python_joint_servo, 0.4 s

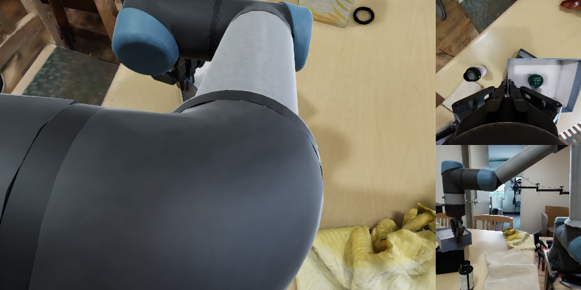R joints -178 -84 116 -124 -92 -47, 481 147 153, 4 -3 -100, 76 -65 5, 4. Camera -13 -2 796, 50 9 -86, 20 -98 1
arm.servo_j([-3.099, -1.460, 2.018, -2.163, -1.600, -0.823])
arm.gripper.move(0.004)

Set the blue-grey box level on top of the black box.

arm.servo_j([-3.100, -1.458, 2.024, -2.168, -1.601, -0.824])
